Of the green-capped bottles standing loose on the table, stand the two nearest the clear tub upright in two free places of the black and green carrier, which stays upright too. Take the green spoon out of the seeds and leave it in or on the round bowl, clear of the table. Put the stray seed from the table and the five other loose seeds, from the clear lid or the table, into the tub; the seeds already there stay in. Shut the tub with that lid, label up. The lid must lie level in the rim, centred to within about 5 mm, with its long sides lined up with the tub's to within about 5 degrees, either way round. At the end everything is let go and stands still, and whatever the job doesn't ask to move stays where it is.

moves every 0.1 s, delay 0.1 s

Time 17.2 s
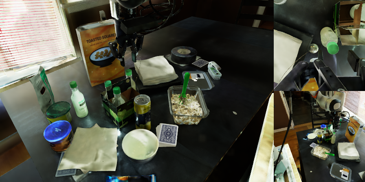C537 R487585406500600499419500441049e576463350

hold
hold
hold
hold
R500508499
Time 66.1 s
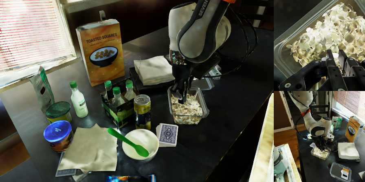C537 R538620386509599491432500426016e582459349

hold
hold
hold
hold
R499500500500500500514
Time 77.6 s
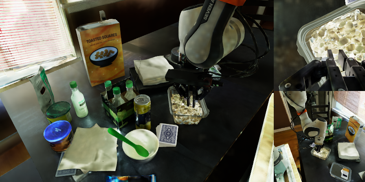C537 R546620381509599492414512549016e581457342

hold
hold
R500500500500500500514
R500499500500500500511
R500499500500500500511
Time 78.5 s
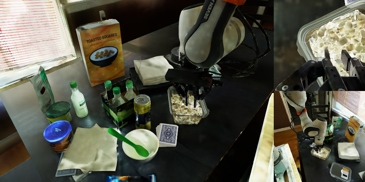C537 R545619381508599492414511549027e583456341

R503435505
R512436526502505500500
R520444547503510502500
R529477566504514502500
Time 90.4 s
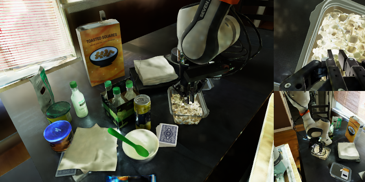C537 R545620386509599491404507474016e581458345

R502499498
R502500498
R502500498
R502500498
R501500498
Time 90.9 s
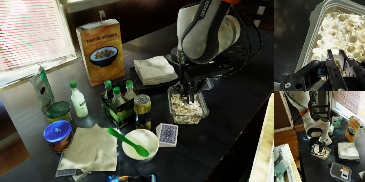C537 R545620386509599491404506474016e582458345

hold
hold
hold
hold
R500500500500500500514
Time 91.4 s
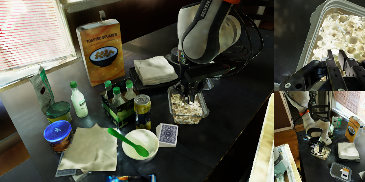C537 R545620385509599491404506474016e582458345

R500499500500500500510
R500499500500500500510
hold
R501491500
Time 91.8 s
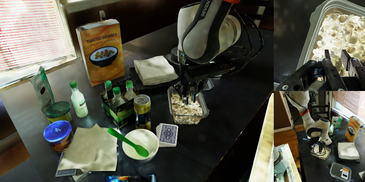C537 R545620385509599491404506474026e582458344

R501482500
R504460508
R508441517
R518446542502500501500
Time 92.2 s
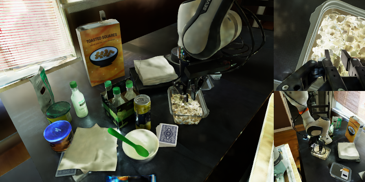C537 R545615386509599490404506473026e586456343

R524458563504500503500
R531483579505499503500
R536504587504498501500
R535518591504497500500
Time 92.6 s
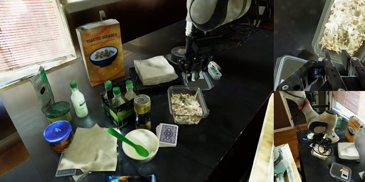C537 R551602402503600493403501474026e597452341

R531527594504498500500
R526540593504497501500
R524550591505497501500
R517561571504497499500
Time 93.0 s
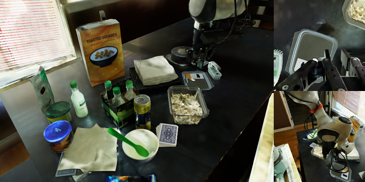C537 R563606429499600497404498473026e592458353

R509569552503498498500
R500562532501498498500
R495552520
R494534514
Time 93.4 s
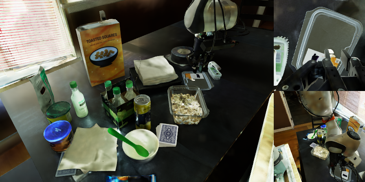C537 R566620438499600498404499472026e586466365

R495520513
R497512511
R498508510
R498508509
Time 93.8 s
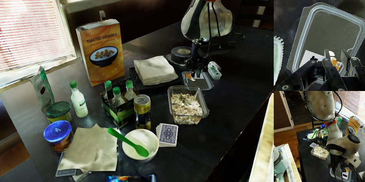C537 R565624439500600497404499471026e584470369

R499509508
R499509507
R499508505
R500506503
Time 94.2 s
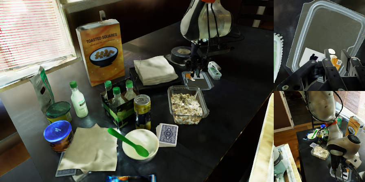C537 R565625441500600499404499471026e583471370

R500502502
hold
R500498500
R500497499
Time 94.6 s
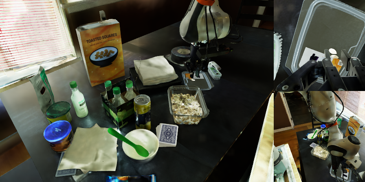C537 R565627442500600499404500471026e582473371

R500498498
R500498498
R500498498
R500498498
R500498498
R500498498
R500503498500507500505
R501507498500512500505
R501509498500514500500
R501512498500511499500
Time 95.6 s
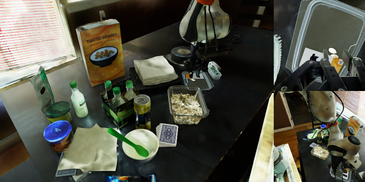C537 R565627442499600499403499476031e582473371

R501515498501507498500
R500514499501505498500
R499514499501503498500
R499513500501503499500
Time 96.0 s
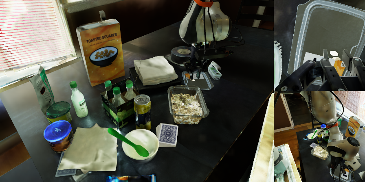C537 R565629441499600499402499481031e582474372

R498511501
R499510501
R499509501
R499508502
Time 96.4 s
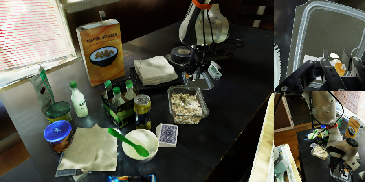C537 R565631441499600499402499482031e581475372

R499508502
R499507502
R499507502
R500507502
R500506502
R499506502
R499504502
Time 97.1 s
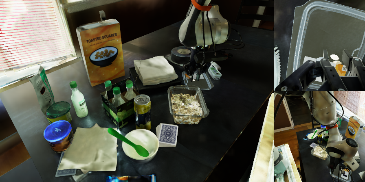C537 R565632441500600499401500483031e580476373

R499502503
R499501502
hold
hold
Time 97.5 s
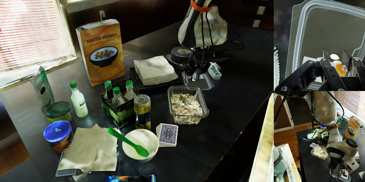C537 R565633441500600500401500484031e580476373

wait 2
R501500499
R501499499
R501499499499499499491
R501499499499499499491
R501499499499499499494
R501499498
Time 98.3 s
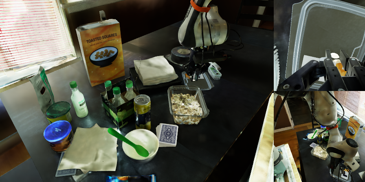C537 R565633442500600500401500484022e580476373

R501499498
R501499498
R501499498
R501499498
R501499498
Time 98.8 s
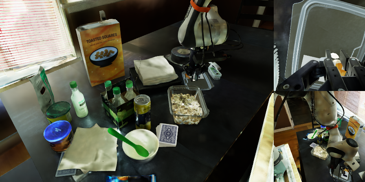C537 R565633442500600500401500483022e580476373

hold
R501499499500501500484
R501499500500501500484
R501499500500501500481
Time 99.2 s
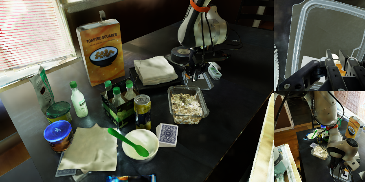C537 R565632441500600499401500483017e580476373

R502500500500500500485
R501491500500500500485
R501483500500500500485
R497461494
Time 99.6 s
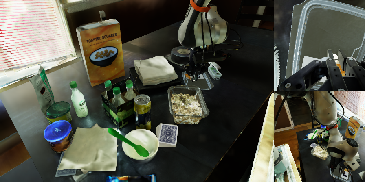C537 R565632441501600499401501484015e580476372

R492440487
R482431466500493501490
R474431444498486501490
R468445423497482500490
